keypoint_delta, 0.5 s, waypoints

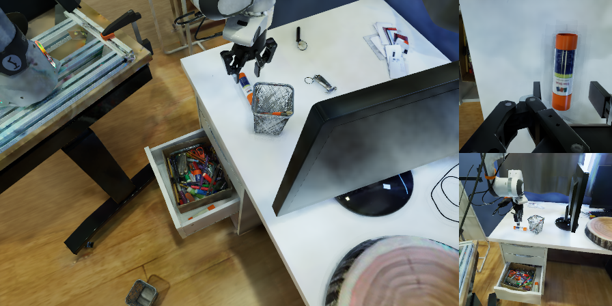R 47 595 542, -1 100 -2, 92 2 38, 56. Camera 666, 0 89 46, 100 0 0

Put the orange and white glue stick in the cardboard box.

R504553501498502503506500505
